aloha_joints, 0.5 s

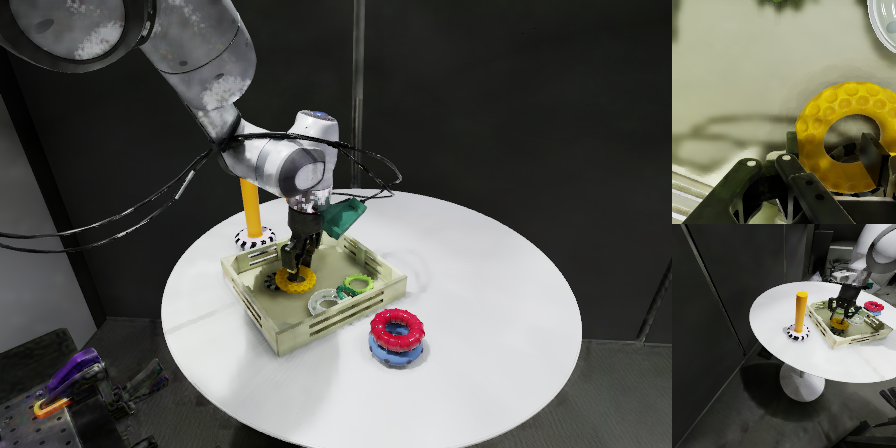R joints -18 42 25 -106 -14 140 -97, 612 74 30, -8 11 -99, -94 -34 4, 50. Camera 187 -489 531, 60 64 -48, 72 -69 0
[-0.318, 0.728, 0.428, -1.851, -0.240, 2.441, -1.693, 0.57]

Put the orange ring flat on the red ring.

[-0.301, 0.763, 0.419, -1.823, -0.270, 2.472, -1.674, 0.57]
